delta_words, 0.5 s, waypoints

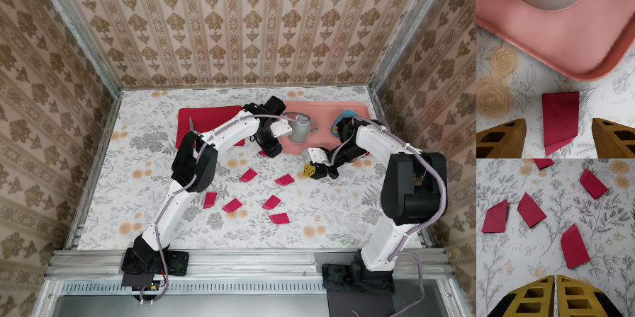R 209 763 377, -69 71 -13, -18 1 98, 0. L 99 815 518, 27 95 15, 49 0 -87, 51. Camera 851, -2 87 50, 100 2 0

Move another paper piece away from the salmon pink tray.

R right 0 tipaway 0 L left 3 down 23 near 5 tipnear 1 ccw 1 tipleft 1 open 1
